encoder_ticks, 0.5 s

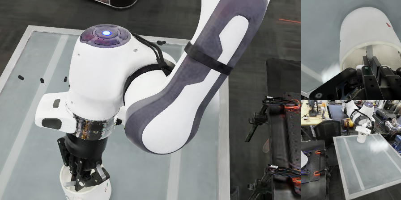R joints -10 33 27 -118 -4 164 -40, 624 222 85, 20 28 -94, -81 59 0, 11. Camera 438 462 719, 9 -59 -80, -99 -15 0
1934,2427,2357,704,2008,3911,1595,11

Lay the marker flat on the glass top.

1932,2423,2358,704,2009,3902,1596,0
